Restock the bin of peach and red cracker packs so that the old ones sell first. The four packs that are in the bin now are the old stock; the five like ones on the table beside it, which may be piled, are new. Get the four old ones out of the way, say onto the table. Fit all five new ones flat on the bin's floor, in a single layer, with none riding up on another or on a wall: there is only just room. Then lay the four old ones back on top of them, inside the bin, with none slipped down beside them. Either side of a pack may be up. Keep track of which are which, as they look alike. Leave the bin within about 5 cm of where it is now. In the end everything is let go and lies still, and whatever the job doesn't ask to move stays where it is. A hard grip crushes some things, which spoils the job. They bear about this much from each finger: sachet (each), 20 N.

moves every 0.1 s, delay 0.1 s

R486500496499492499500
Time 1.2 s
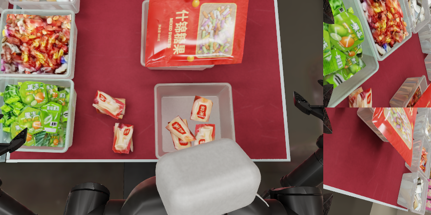C581 R627723306466556575591498542093e595718203 L380725275536561571588502453092e425705181

R473500491497484499500
R456501486495471497500e535487481
R445502482494461495500e548481482
R444505478493457493500
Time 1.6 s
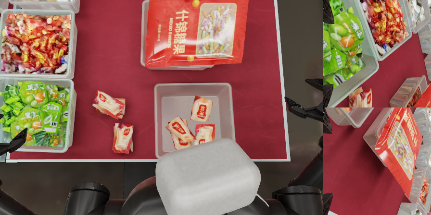C581 R612722301446560559573498568093e604715201 L380725275536561571588502453092e425705181

R446505480494456492500
R449503482496455492500e557465513
R451503482496455491500e557459524
R454506482498456490500
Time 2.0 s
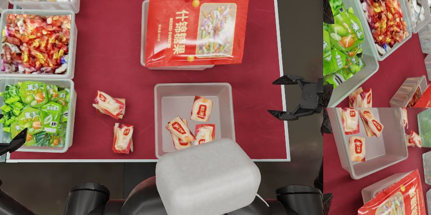C581 R590723292430570513516498599093e624703205 L380725275536561571588502453092e425705181

R454506483500455491500
R455507484501455491500e525462556
R458509485502455491500e515462562
R459513485504455492500
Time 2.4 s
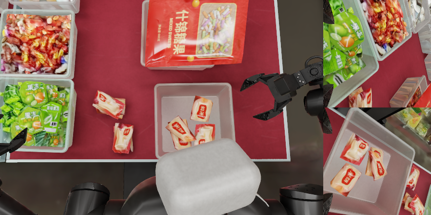C581 R571725284445579472452498588093e636689224 L380725275536561571588502453092e425705181

R459515486505454492500
R459517488507454493500e477475567
R460519488508454494500
R461523488508455496500
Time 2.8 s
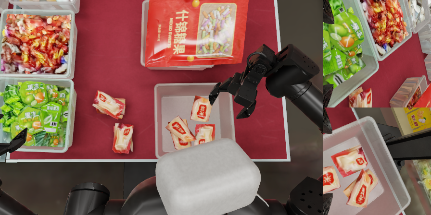C581 R554732278478586453408498539093e629680250 L380725275536561571588502453092e425705181

R461527488508455497500
R461532489508455498500
R460535489508455500500e435500536
R462539489508459501500
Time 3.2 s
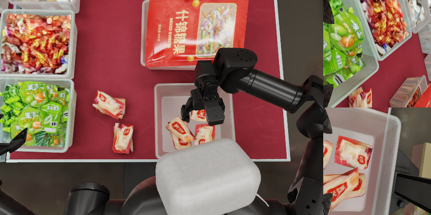C581 R538743273509592461404499474093e607678268 L380725275536561571588502453092e425705181

R464540489507462502500
R472532490503473502500
R480523492501483501500e466496507
R491512497501493500500e484491507
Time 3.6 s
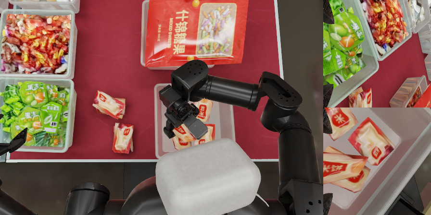C581 R524757268521595476426499432093e585682273 L380725275536561571588502453092e425705181

R500502502502498499500
R502500502
hold
hold
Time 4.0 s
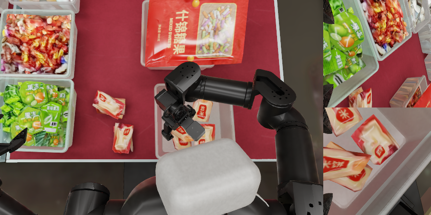C581 R523759268522595478429500429093e581680274 L380725275536561571588502453092e425705181

hold
R500507500
R500515499
R500522497499500500495
R500525497499499500495e491498502
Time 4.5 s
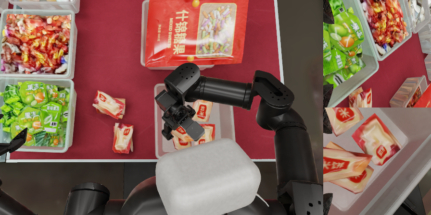C581 R523763268522595479429500429092e580681274 L380725275536561571588502453092e425705181

R500524498500500500495e490496503
R503521503501499499490
R502518500500500499490
R500515498499500499490
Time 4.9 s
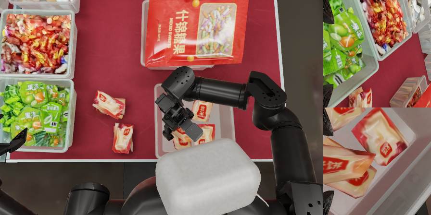C581 R523773268522595479429500429082e577682273 L380725275536561571588502453092e425705181

R500507498499500500490
R500502499500500500490
R500500499500500500490
R500499499500500500490
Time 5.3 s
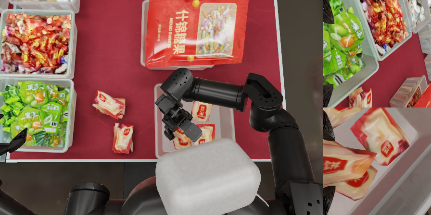C581 R524775268522595478429500429072e576683273 L380725275536561571588502453092e425705181

R500499499500500500490
R500498500500500500490
R500499500500500500490
R500499500500500500490
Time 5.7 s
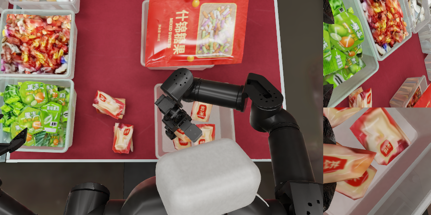C581 R523775267522595478429500429060e576683273 L380725275536561571588502453092e425705181

R500499500500500500490
R500499501500500500490
R500500501500500500490
R500500500500500500495
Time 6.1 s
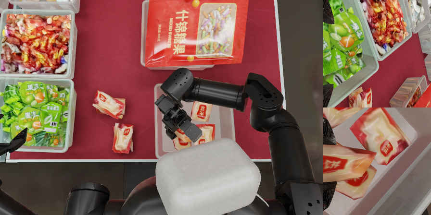C581 R523775267522595478429500429057e576683273 L380725275536561571588502453092e425705181

R500500500500500500495
R500500500500500500495
R501486500500503500505
R503472500500505500500
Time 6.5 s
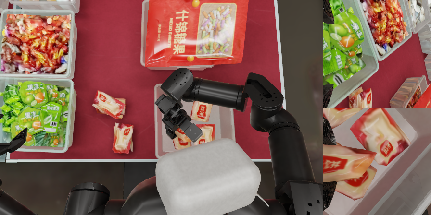C581 R524774267522595478429500430056e578682273 L380725275536561571588502453092e425705181

R518455502501517500500
R532445503501528500500
R549448504500535501500e589463487
R555455503501538501500e590462472
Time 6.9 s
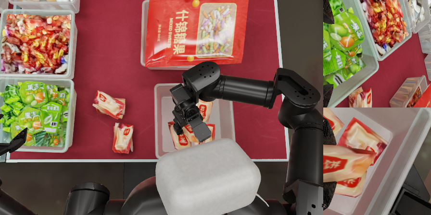C581 R533756268514595472410500456056e599675272 L380725275536561571588502453092e425705181

R565468505501542500500
R567477502500544501500
R570488502500546500500
R569495502500547500500
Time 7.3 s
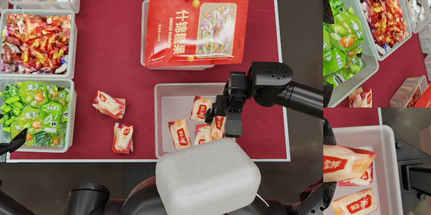C581 R559744271494595470402500518056e634662253 L380725275536561571588502453092e425705181

R570504502500547500500
R571511502500547500500
R565526500499545499500
R560540500499544499500
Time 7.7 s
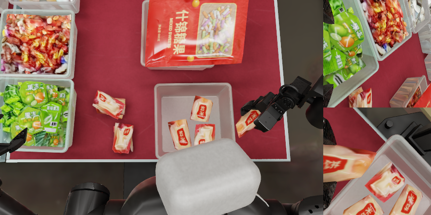C581 R587746275476595481436499577056e650652225 L380725275536561571588502453092e425705181

R545555497499540500500
R534565496498538500500
R516560493497527500500
R507552493498518499500
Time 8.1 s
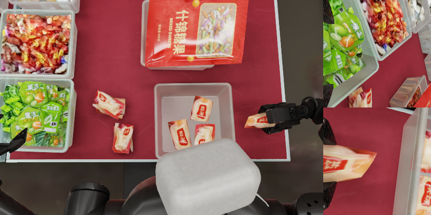C581 R604768277469595498488498599056e652652217 L380725275536561571588502453092e425705181

R500535495499509500500
R501522494
R500510498499500500516
R500503498499500500516
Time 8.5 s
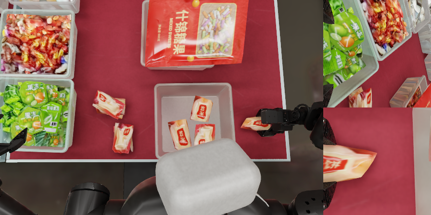C581 R605780276469595500500500600058e651656221 L380725275536561571588502453092e425705181

R500501499500500500512
R500501499500500500505
hold
hold
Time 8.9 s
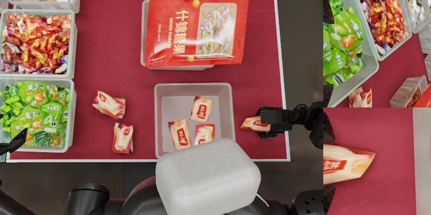C581 R604781275469595500500500600071e651656221 L380725275536561571588502453092e425705181

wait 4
R500486500500499500500
R500473500500498500500
R493453503501487500500
R486440502501477500500
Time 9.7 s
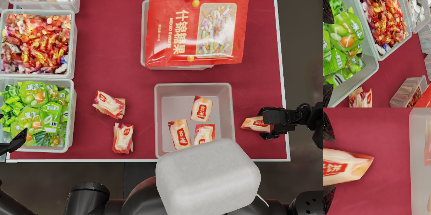C581 R604774274470595497495501600071e652654218 L380725275536561571588502453092e425705181

R467442504502471501506
R453450502502468501506
R438465499502464501507
R434477498502462501505
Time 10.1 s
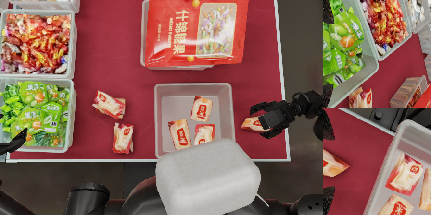C581 R590753272473595485453501588076e651652221 L380725275536561571588502453092e425705181

R429488495501460501506
R430494496501460500505e470538562
R429501495500461500507e459544563
R428506495500462502505
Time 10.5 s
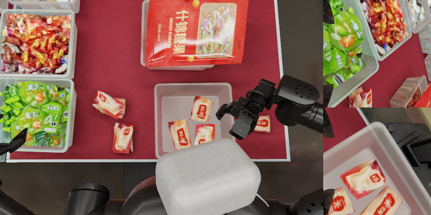C581 R562749269487595473412501548083e641663243 L380725275536561571588502453092e425705181

R431513495500463501506
R434520495500465500500
R443528495500470500505
R452533497500475499500
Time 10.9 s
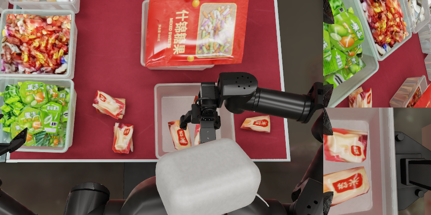C581 R535755265500595469400499497089e615676264 L380725275536561571588502453092e425705181

R469529498500484499500
R481524498500490500500
R493513500500495499500
R497504500
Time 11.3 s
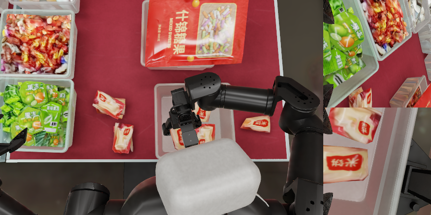C581 R523766264507595470403500475092e597681271 L380725275536561571588502453092e425705181

hold
hold
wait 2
R501511499500501500500
R501524498
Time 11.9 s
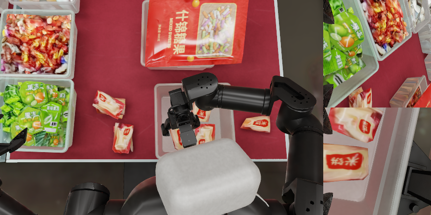C581 R522767264508595471403500474092e595682271 L380725275536561571588502453092e425705181

R502533496
R501535496499502500500
R501526498
R501517498
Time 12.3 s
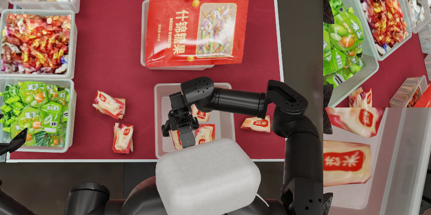C581 R523779264507595470403500476092e593686269 L380725275536561571588502453092e425705181

R499507499500500500495
R500502499500500500495
R499500500500500500490
R499500500500500500490
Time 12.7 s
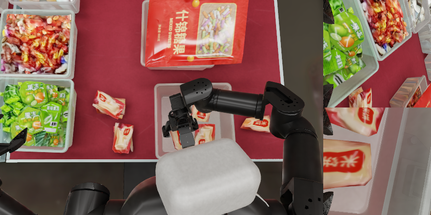C581 R523782264508595470403500476086e592687268 L380725275536561571588502453092e425705181

R500499500500500500490
R500498500500500500490
R500499500500500500490
R500499501500500500490e502504497
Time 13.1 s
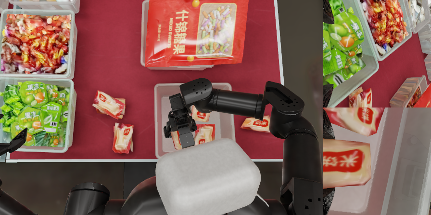C581 R523782263508595470403500476076e592687268 L380725275536561571588502453092e425705181

R500500501500500500490e502504497
R499500500500501501490
R500500500500500500490
R500500500500500500495
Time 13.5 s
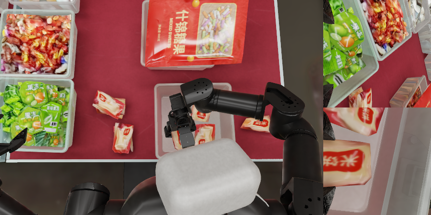C581 R523782263507595470403500476071e592688268 L380725275536561571588502453092e425705181

R500500500500500500495
R500500500500500500495
R501500500500500500505
hold
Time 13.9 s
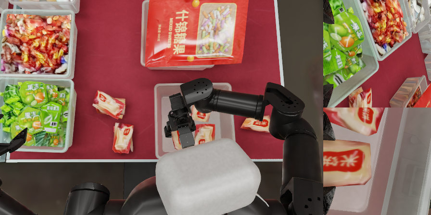C581 R523781263507595470403500476071e594688268 L380725275536561571588502453092e425705181

R501487500500501500500
R500473500500503500500
R503452500501511501500
R508438499501519501500
R522437496501523501500
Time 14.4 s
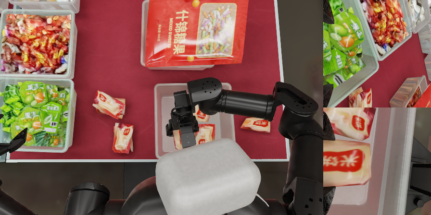C581 R525768263504595469401501489071e602685266 L380725275536561571588502453092e425705181

R533441494501525501500
R549455490500528501500
R557467488501529501500
R565481486500531500500
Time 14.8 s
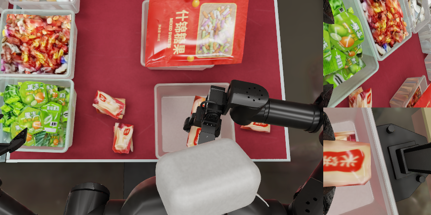C581 R541747261492595471404501529071e627675254 L380725275536561571588502453092e425705181

R565489486500532501500
R568497486500533500500
R569500485500533499500
R569508485499532499500
